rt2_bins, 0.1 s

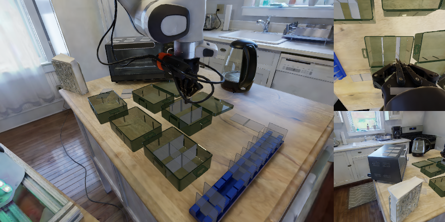R 522 -321 67, 6 2 -100, 36 93 5, 2. Camera 9 -560 384, 71 45 -54, 52 -85 -4

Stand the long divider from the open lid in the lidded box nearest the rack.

0 128 128 126 128 128 128 254
